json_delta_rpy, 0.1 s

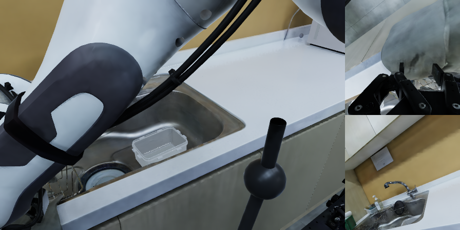R 438 526 316, 22 -16 -96, 59 81 0, 53. Camera -5 475 759, 71 -47 -53, -55 -83 0

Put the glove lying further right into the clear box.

{"arm": {"position": {"x": 0.3, "y": -0.1, "z": -0.3}}}
